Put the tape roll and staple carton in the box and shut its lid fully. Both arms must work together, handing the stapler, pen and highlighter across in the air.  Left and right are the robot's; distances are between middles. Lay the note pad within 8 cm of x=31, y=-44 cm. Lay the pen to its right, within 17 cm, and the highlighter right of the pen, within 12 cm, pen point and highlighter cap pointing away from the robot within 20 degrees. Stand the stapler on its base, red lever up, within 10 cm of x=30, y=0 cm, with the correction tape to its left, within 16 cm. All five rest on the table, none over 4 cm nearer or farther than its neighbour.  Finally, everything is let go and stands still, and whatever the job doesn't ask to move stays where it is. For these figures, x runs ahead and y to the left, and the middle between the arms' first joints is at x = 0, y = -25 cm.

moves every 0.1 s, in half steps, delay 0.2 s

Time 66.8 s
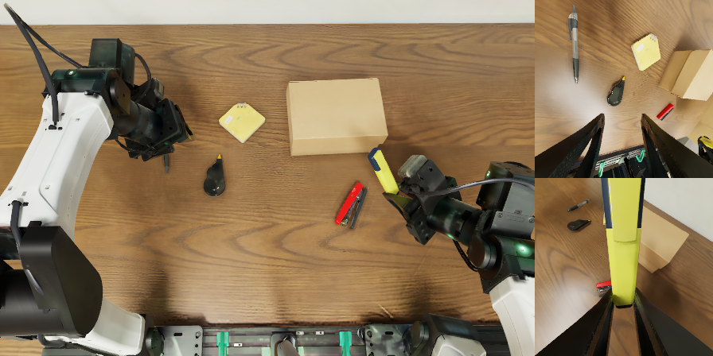C571 R556659300450566556570492571023 L460664325534592517588462530047

R572528497470530485490 L436588504509512553500
R572530495470532485490 L436588502507512554500
R572532495468532485490 L436586500505510554500
R572534493466534485490 L451564491500506540500
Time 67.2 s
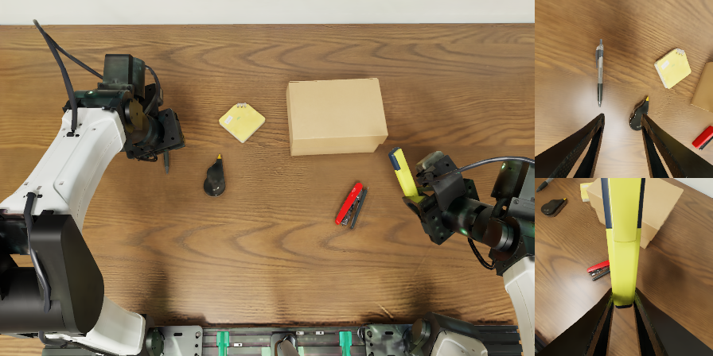C571 R567663299464579550581500559023 L452675330513595527596481522047

R572534493466534485490 L466540481495504527500
R571536491467536487490 L478520482495502515500
R571536489467536487490 L485516485497500510500
R571538487465536487490 L488516485495500507500
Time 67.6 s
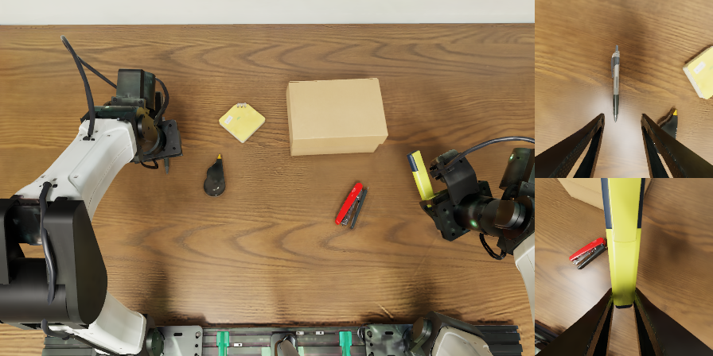C571 R577669297477589539589504545023 L446683331498595530598496518047

R569540487464536485490 L488514485495500507500
R567542487464536485490 L493510489
R565544486464536485490 L495510490
R561548486464536485490 L497506494
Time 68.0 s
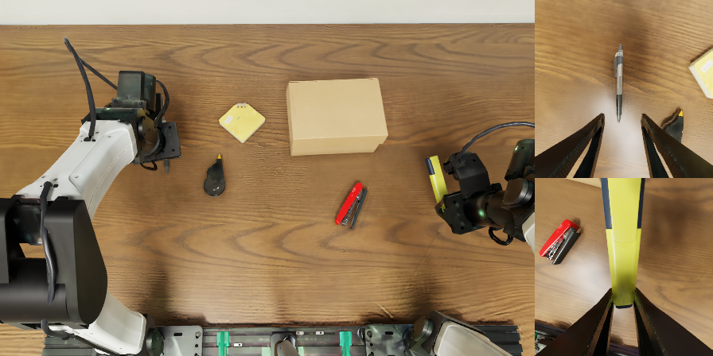C571 R587675296487596524596506527023 L445684330496596529599499517047

R557550484464538485490
R541560488473530489490
R527568489481520490490
R517566492489512493490
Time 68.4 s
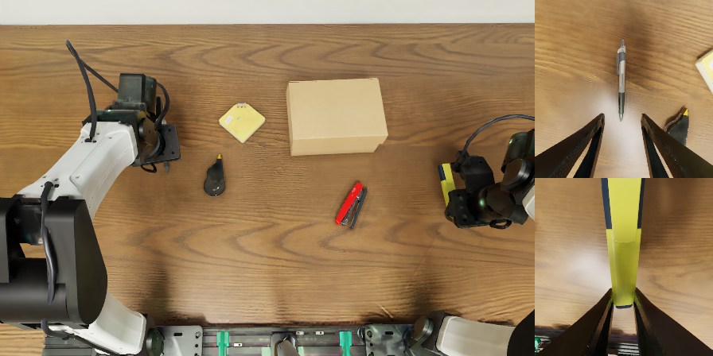C571 R595683295495600507599504509023 L444684329495596528599500517047

R506564481492506497490
R498554476490504499490
R496542476492502501490
R496530480492502501490
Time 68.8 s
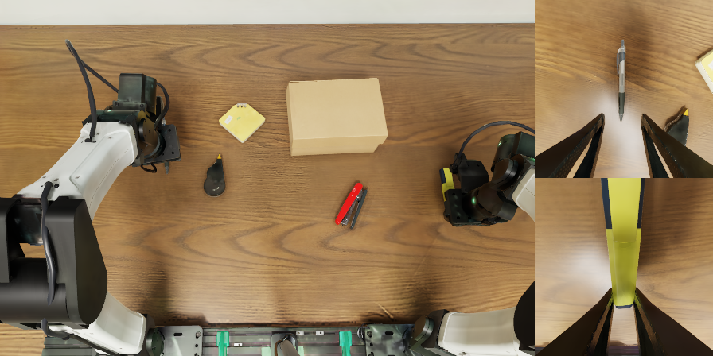C571 R598692296499600504600501503023 L444684329495596528599500517047

R496522480494500501490
R496518482494500501490
R496516482
R496516482494500501530
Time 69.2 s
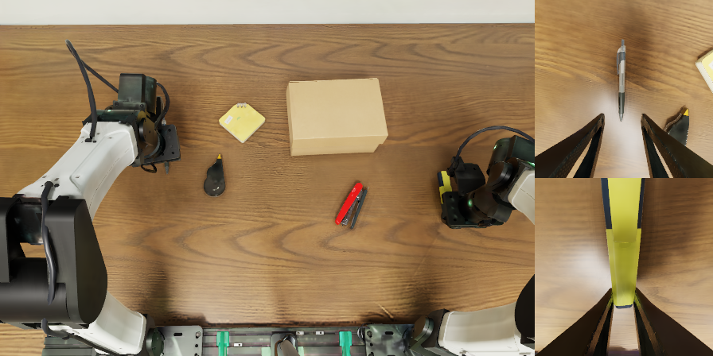C571 R598694296499600503600501502023 L444685329495596528599500517047

R496516482494500501530
R496514484494500501523
R499510490
R499504494
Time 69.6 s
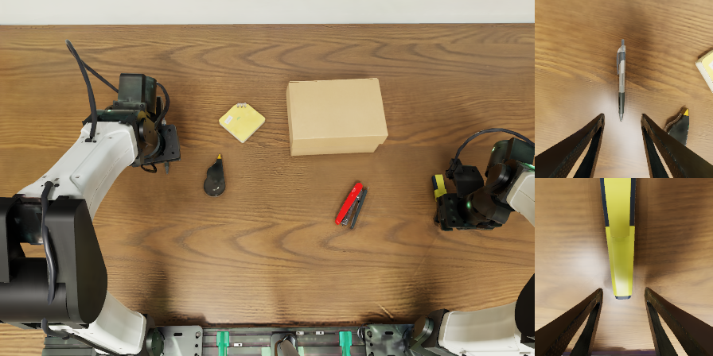C571 R597695294499600501600501502051 L444685329495596528599500517047

hold
R505476508504500498500
R508456515508500495500
R512442525512500495500
R515442533515500492500
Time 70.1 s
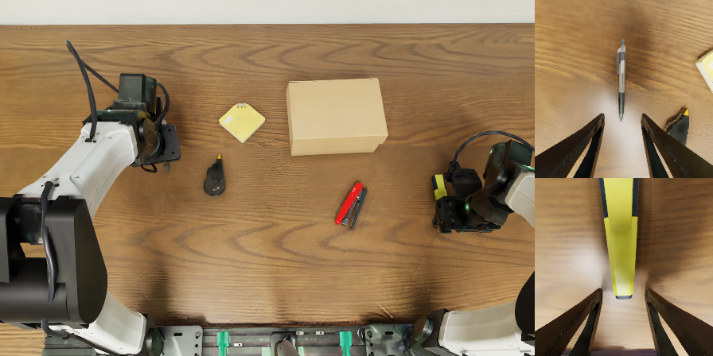C571 R597696293499600499600501502051 L444685329495596528599500517047

R513442531514500495500
R508446517510500497500
R508448517510500497500
R510450521510500495500
